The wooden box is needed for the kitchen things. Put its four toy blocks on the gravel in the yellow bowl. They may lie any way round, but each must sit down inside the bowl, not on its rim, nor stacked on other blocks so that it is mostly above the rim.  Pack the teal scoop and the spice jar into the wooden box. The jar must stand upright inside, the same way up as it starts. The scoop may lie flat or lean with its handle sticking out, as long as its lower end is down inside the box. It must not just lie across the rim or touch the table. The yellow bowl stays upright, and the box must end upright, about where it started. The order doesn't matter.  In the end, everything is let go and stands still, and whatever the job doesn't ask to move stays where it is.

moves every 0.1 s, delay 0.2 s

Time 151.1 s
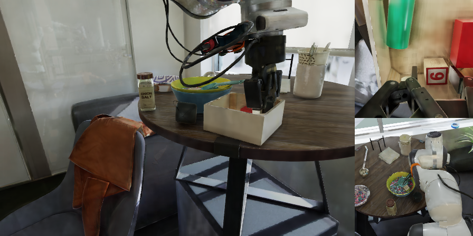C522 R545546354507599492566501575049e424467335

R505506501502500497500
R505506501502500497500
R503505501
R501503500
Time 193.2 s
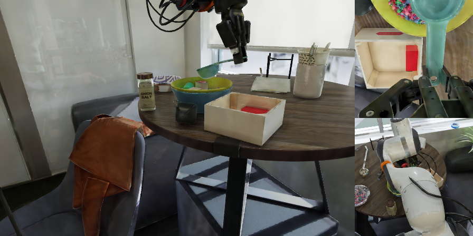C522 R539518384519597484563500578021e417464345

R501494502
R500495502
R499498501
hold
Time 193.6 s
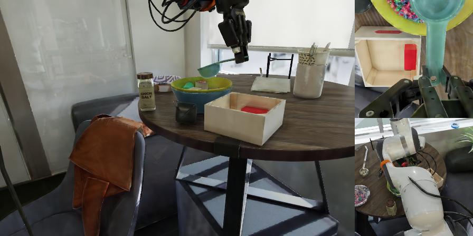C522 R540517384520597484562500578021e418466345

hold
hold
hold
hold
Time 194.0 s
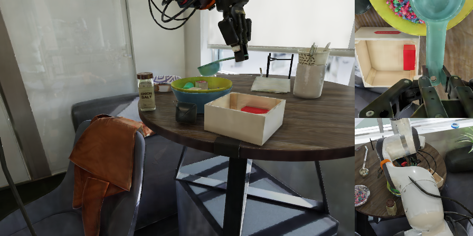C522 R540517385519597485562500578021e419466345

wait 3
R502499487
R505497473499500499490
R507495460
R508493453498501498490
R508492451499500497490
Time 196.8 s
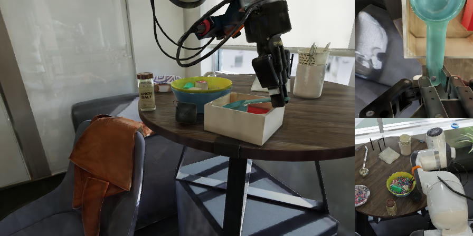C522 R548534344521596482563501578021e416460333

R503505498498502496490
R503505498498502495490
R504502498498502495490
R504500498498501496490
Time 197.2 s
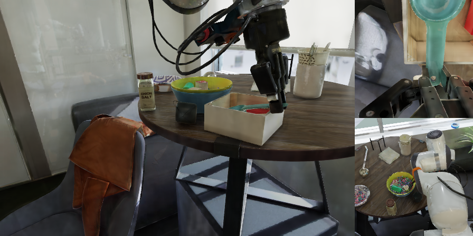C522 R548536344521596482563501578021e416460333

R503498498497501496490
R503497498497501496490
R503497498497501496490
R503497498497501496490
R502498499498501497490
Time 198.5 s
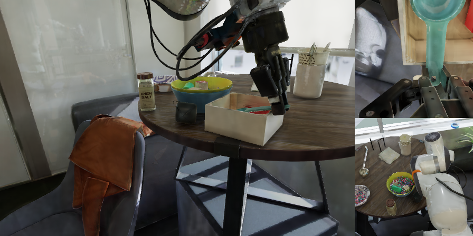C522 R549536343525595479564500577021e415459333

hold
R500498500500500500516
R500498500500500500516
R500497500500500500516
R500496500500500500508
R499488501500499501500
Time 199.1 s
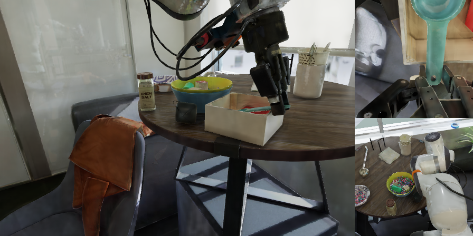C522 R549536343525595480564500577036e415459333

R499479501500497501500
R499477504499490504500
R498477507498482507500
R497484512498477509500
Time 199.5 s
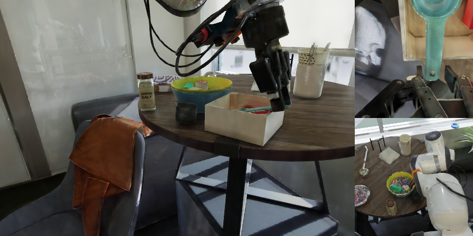C522 R549532344527594480563499578036e414459333

R497490516499474510500
R497496519500473511500
R497499519501472511500
R498500518501472511500
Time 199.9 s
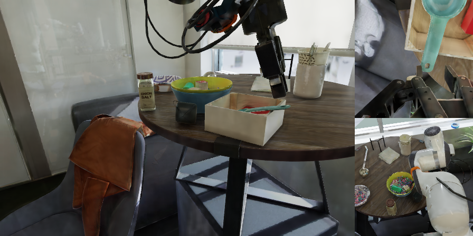C522 R548528346525595481543506590036e414458333

R499502518501472511500
R500503518501472511500
R502505518502472510500
R503506518502471510500
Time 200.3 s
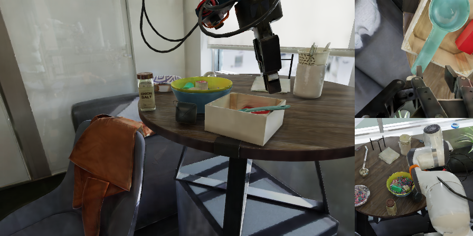C522 R546528350522596485517511598036e414458332

R503506518503471510500
R503506518503471509500
R503506518503471509500
R503506518504471508500
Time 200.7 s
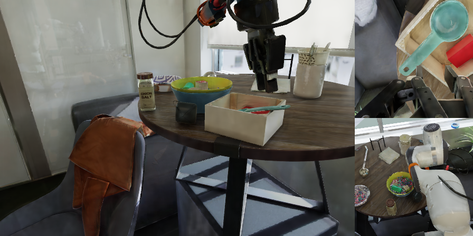C522 R545529355519598490489513599036e415459332

R503506519504471508500
R503506519504471508500
R503506519504471508500
R503506519505472507500
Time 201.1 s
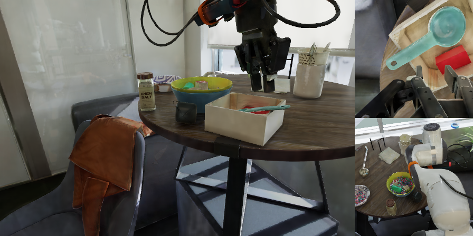C522 R544530359516598494462512592036e417461332

R503506517505474506500
R503506515505478506500
R503505513505481505500
R503504513505483505500
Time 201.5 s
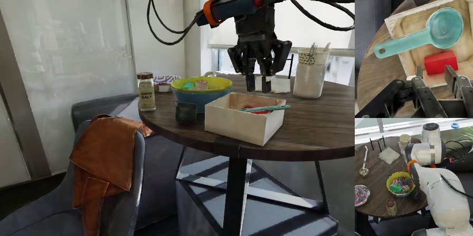C522 R544531362514599497442510581036e419462332

R503504513505484505500
R503504514505484505500
R503503511505488505500
R504502508505492504500
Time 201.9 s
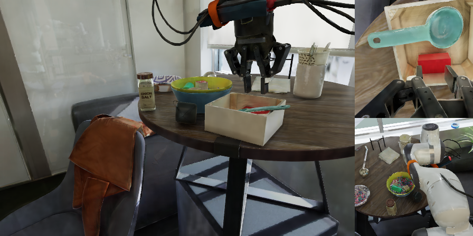C522 R543532365512599499430509571036e420463332

R504501505505495504500
R504501504505497504500
R504500504505497504500
R504500505505498504500
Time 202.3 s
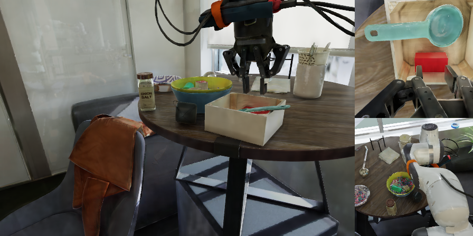C522 R543533366512599500426508567036e421464332

R506499504504498502500
R507497503503499500500
R505495502
R502495502
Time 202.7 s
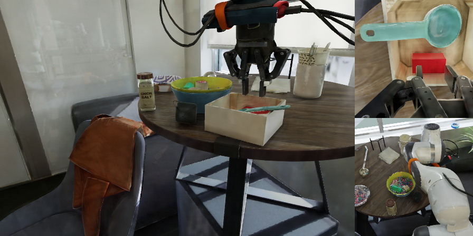C522 R544535367508600504424503565036e422465332

R500495501
R499497500
hold
R498501499
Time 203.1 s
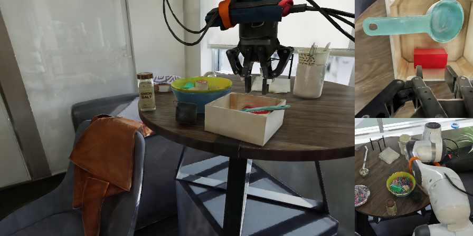C522 R545533368509599505424503565036e423466332

R498501499
R498501499
R498501499
R498501499
R498501499
R498501499
R498501499
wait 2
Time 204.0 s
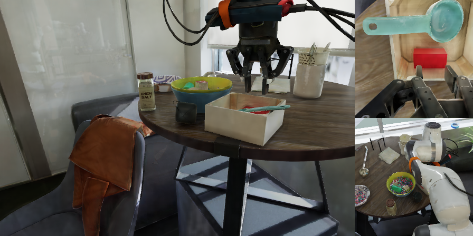C522 R544533368508600505424503565036e423466332

R500498499
R500498499
R500498499
hold
hold
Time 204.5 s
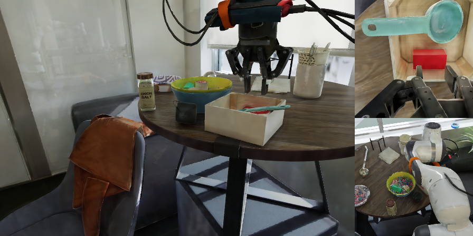C522 R544533368508600505424503565036e423466331

hold
hold
hold
hold
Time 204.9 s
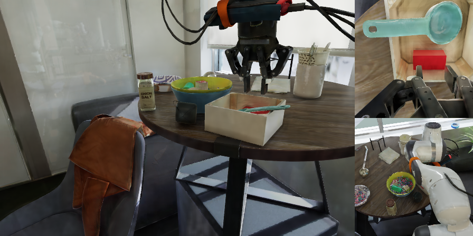C522 R544533367508600505424503565036e423465331

R502503501501500500536
R501505501501501500536
R500508501501501500534
R500509501501501500525
R499510501502501500517
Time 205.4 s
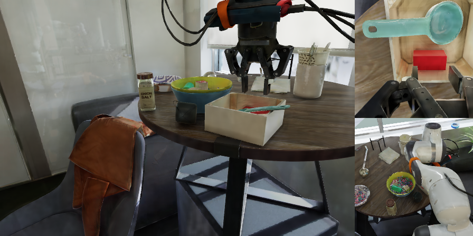C522 R544534367509600505424503565056e423465331

R499509501502501500508
R499515501
R499519502
R499520502
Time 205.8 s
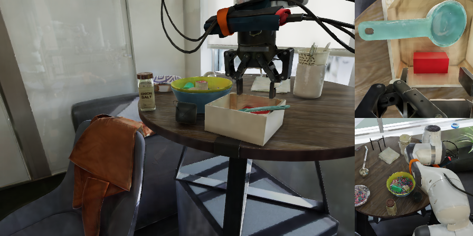C522 R544537367509599505424504565073e423465331

R499515502
R500513502
R501511502
R501511502
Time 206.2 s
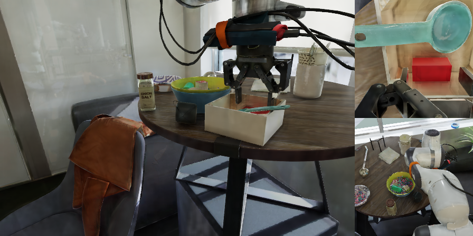C522 R544543367509599505425504566073e423465331

R501511502
R502510502
R502510502
R503510502
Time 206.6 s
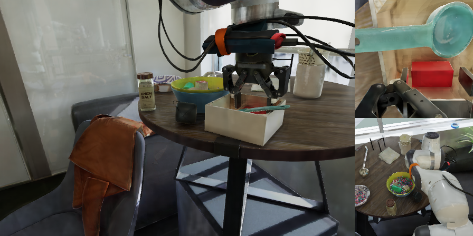C522 R543546367509599505425504566073e423465331

R503507503
R503505503
R503503503
R504502503
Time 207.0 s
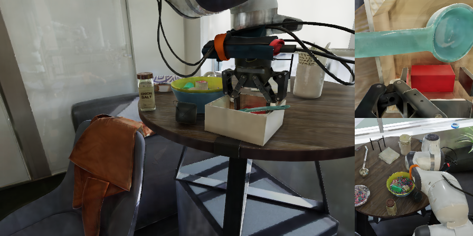C522 R543548367509599505425504566073e423465331

R504502503
R504502503
R504502503
R503502502
R503502502
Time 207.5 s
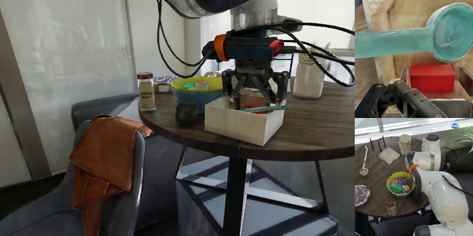C522 R543548367509599506425503566073e423465331

R503501502
R503500502
R502499502
R502498502
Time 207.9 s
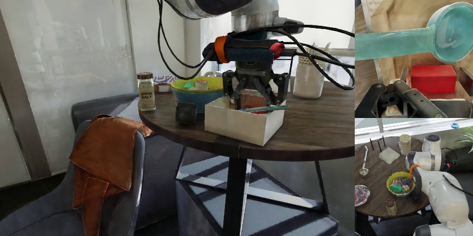C522 R543549367509599506425502566073e423466331

R502499501
hold
hold
hold
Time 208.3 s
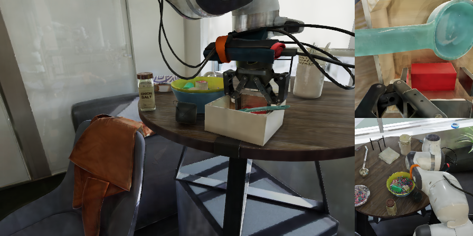C522 R544548368509599507425502566073e423466331

hold
R498499499
R498499499
R498499499
R498499499
R498499499499500500460
R498498499499500500460
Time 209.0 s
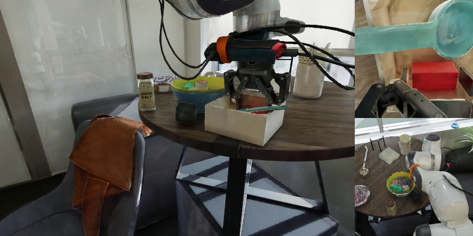C522 R544548368509599507425502566073e424466331

R498497499499500500460
R498496499499500500460
R496487497499500500460
R495477496499500501460
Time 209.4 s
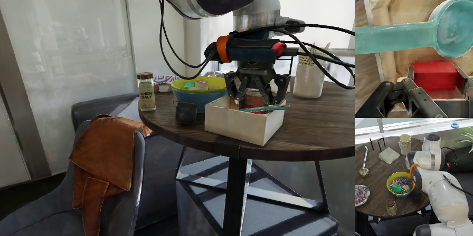C522 R545548368509599507425502566057e424466331

R495462496499500501460
R495450496
R495450497
R496454498
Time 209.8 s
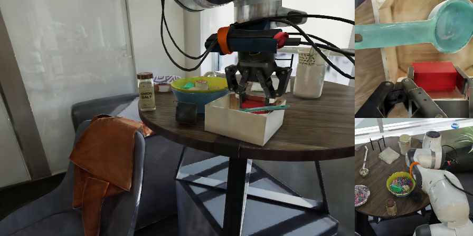C522 R544541367509599507425502566057e423466331

R496471499
R497485499
R497496499
R497500499
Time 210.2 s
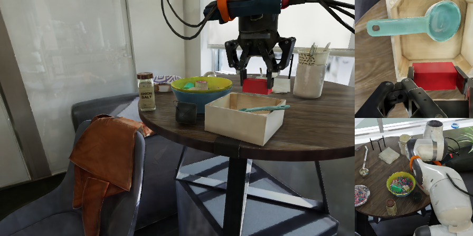C522 R544530367509599507425503566057e422465331

R498500499
R498500499
hold
hold
hold
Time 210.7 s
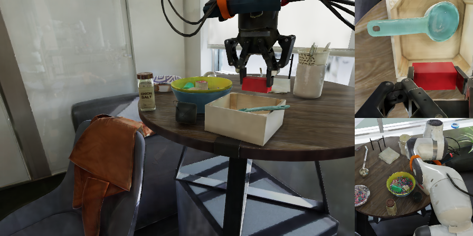C522 R544529367509599506425502566057e422465331

R493497508
R486494517
R477490527
R469488533501500500490
R467488531
R463490529
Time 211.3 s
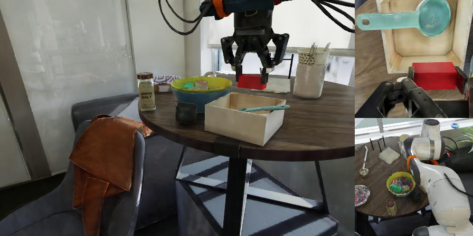C522 R541528372508599507424502566057e421464332

R461492529
R462494527500501501490
R462497529
R463501531501502500490
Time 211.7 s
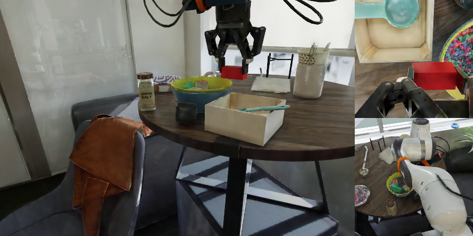C522 R532524384507599508424501565057e416460334

R465503529
R474515521
R483523513
R490529506
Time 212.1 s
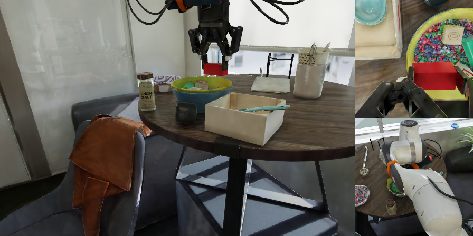C522 R522524394505600507424499565057e411457336

R494528503
R495521502
R497516501502501498490
R498512501502501498490
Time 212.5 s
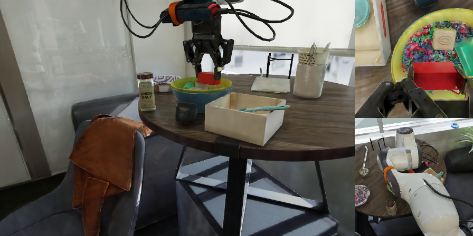C522 R520531395505600507424499565057e410456336

R499511501502501497490
R499511501502501497490
R500511501502501497490
R500511501502501497490
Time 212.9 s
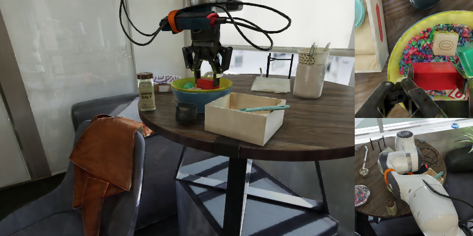C522 R520535395505600507424499565057e410456336

R500510501502501497490
R500508501502501497490
R501505500502501498490
R501503500502501498490
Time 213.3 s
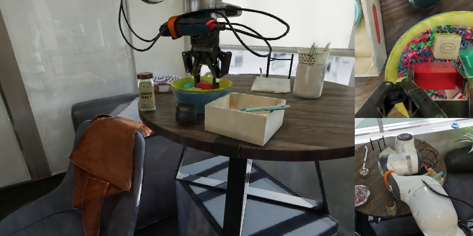C522 R519538396505600507424499565057e410456336

R501501500502501497490
R501501500502501497490
R501501500502501497490
hold
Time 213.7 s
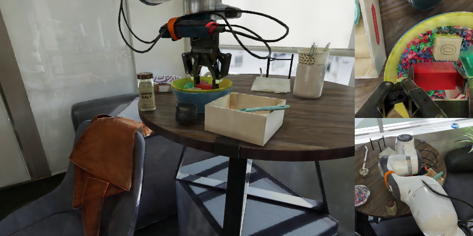C522 R520539396505600507424499565057e410456336

hold
R498499499
R498498500
R499499500
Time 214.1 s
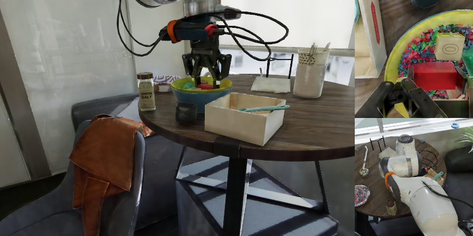C522 R520539396507599509424500565057e409456336

hold
hold
R502501501
R502501501
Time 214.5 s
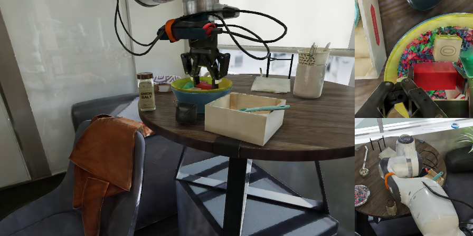C522 R519539395508599509424500566057e408455335

R502500501500500501514
R502499501500500501510
R502498502500500500510
R501497502
R501486502
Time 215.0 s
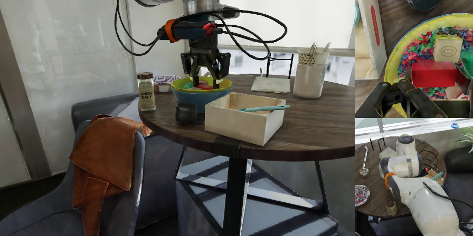C522 R519539395507599509425500566068e408455335

R500475502
R483466504
R465461506
R451466507
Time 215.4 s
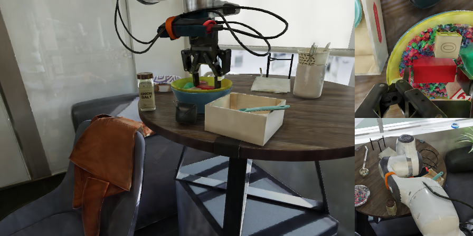C522 R520535396509599510425501566068e406454335

R443473507498500503500
R443482503498500503500
R443488501498500502500
R444491500
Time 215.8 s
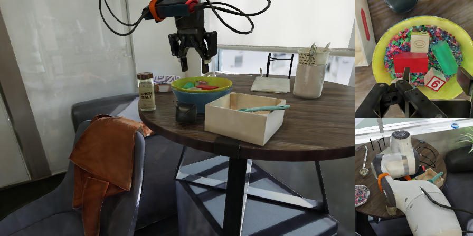C522 R508525400509599511425500566068e398450334

R446492500
R448492501
R453493501
R459494501
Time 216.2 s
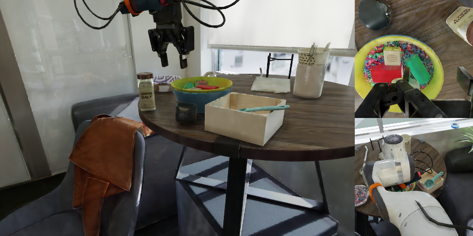C522 R494522401508599510425500566068e387446332

R465495501
R474496500
R478497501
R482497501
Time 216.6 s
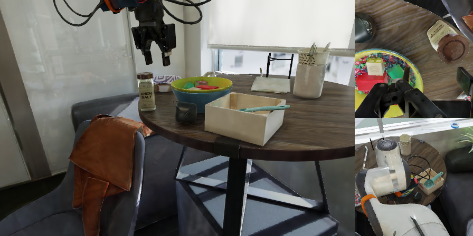C522 R484521402508599510425500566068e379444330

R483497502
R484497502
R485497503
R485497503
